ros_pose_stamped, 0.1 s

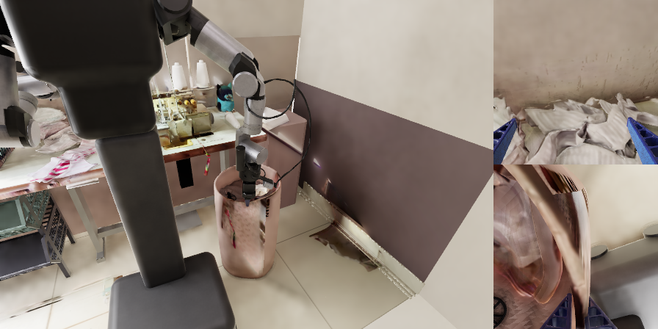R -77 -419 -203, 5 -6 -100, -93 37 -7, 12. L 442 215 229, 95 -15 -27, -15 -99 2, 103. Camera -855 -107 520, 79 -31 -52, -36 -93 0
right_pose: {position: {x: -0.0771, y: -0.4193, z: -0.2026}, orientation: {x: -0.559, y: 0.828, z: -0.041, w: 0.004}}
right_gripper: {position: 0.0121}
left_pose: {position: {x: 0.4423, y: 0.2147, z: 0.2293}, orientation: {x: 0.794, y: -0.055, z: 0.603, w: 0.055}}
left_gripper: {position: 0.1034}

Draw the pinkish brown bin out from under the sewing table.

right_pose: {position: {x: -0.0894, y: -0.4138, z: -0.2017}, orientation: {x: -0.559, y: 0.828, z: -0.039, w: 0.003}}
right_gripper: {position: 0.0000}
